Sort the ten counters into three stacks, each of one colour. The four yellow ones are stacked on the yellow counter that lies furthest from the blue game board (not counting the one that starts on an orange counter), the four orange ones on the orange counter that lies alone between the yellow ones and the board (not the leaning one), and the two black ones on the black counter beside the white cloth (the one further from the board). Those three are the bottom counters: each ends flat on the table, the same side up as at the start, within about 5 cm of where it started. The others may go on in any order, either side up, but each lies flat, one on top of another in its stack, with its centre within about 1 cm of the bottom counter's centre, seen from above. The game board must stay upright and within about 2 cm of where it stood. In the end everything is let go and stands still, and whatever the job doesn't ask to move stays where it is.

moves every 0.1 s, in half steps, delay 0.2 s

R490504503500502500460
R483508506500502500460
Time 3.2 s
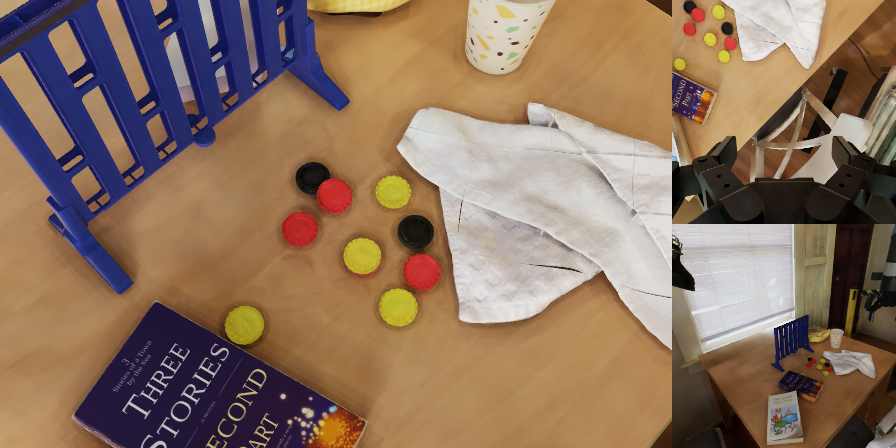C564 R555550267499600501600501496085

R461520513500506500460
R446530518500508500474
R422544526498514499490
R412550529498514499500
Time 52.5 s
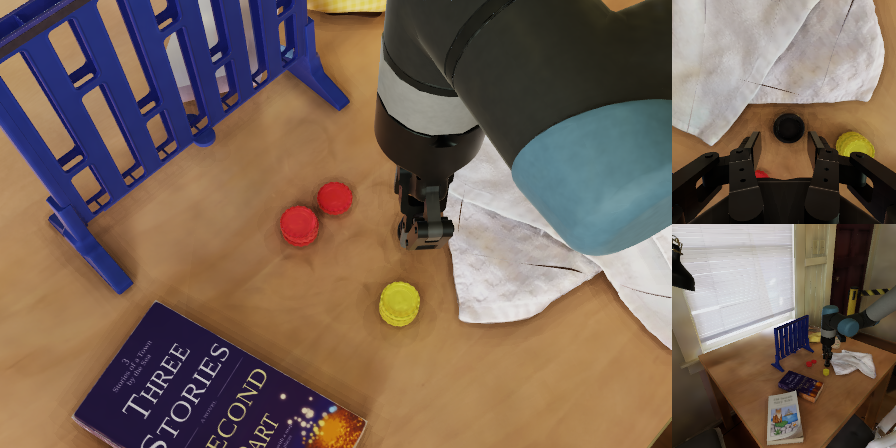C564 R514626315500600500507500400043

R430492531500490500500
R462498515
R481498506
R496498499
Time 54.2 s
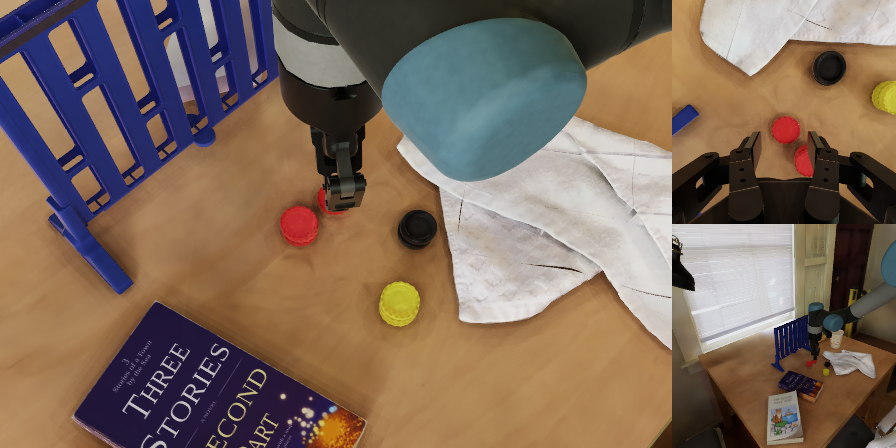C564 R501627321500600500513500401043

R501530496
R501524496
R501514496
R501510496
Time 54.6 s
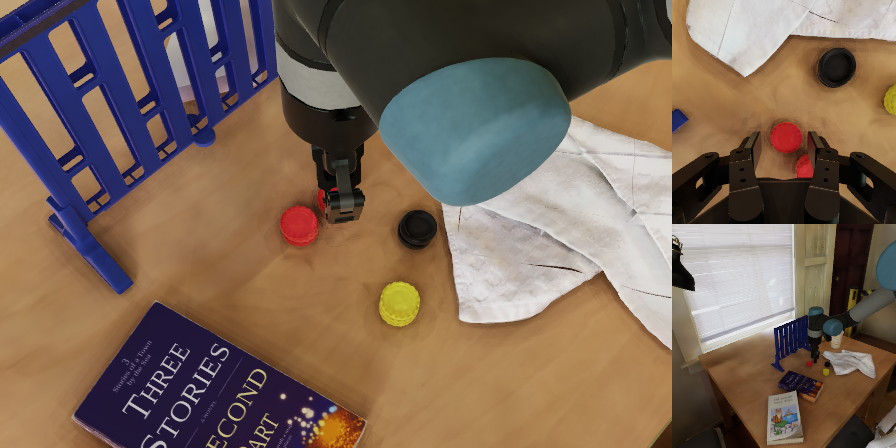C564 R501631321500600500513500401043

R501506496
R501504496
R501504496
R501504498
hold
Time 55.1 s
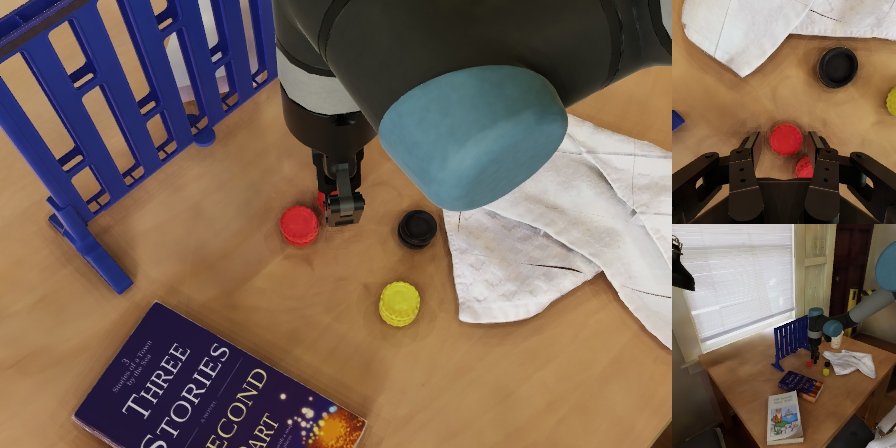C564 R501632321500600500513500401043

hold
hold
hold
R500498500500502500460
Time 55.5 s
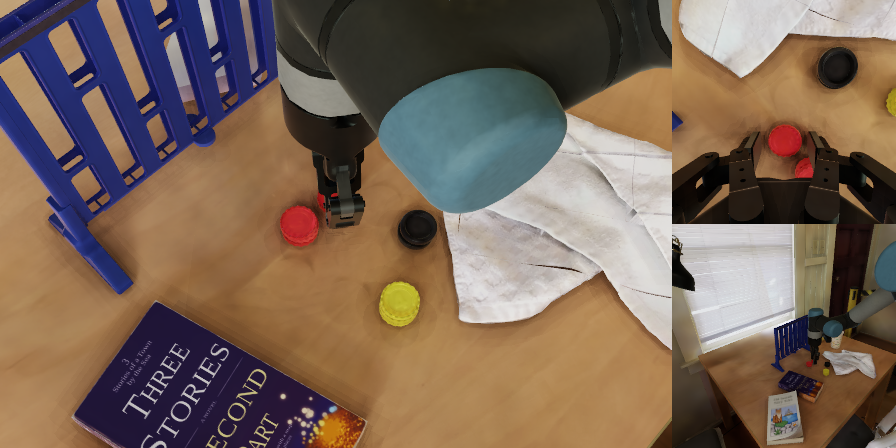C564 R501633321500600500513500401043

R500498500500502500460
R500496500500500500460
R500496500500500500472
R500484500500500500472
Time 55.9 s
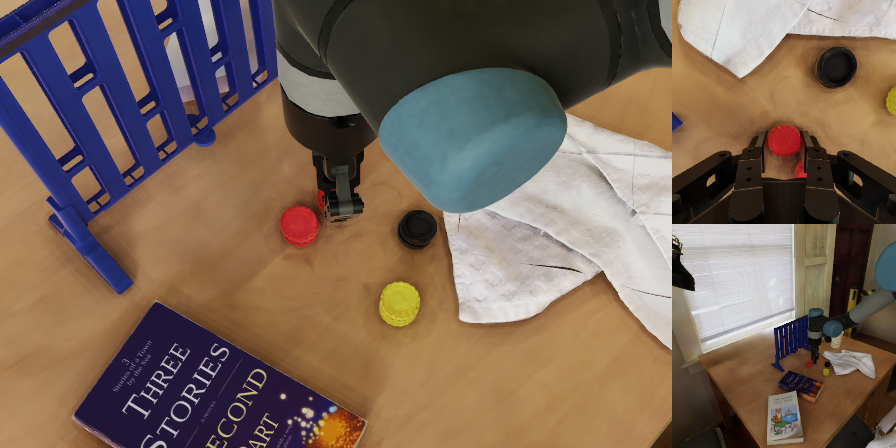C564 R501633321500600500513500401029

R500472500500500500472
R492454493
R483446487
R469448475
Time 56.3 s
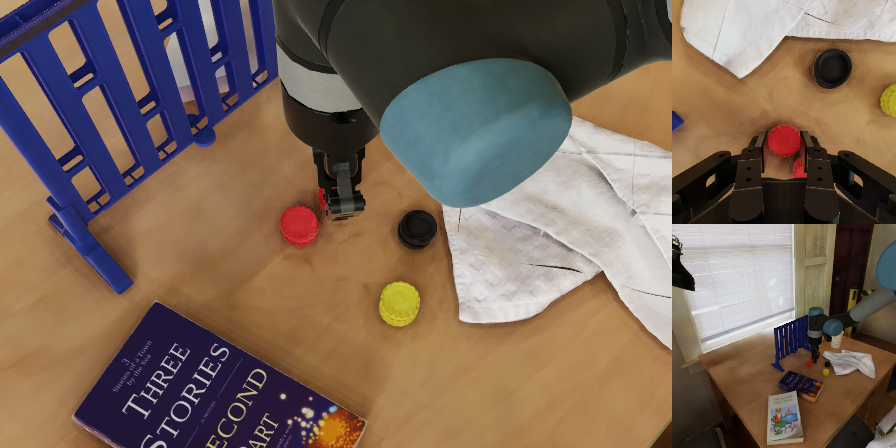C564 R501630320501600499513499401028

R461458468
R463474469
R470484478
R484490492
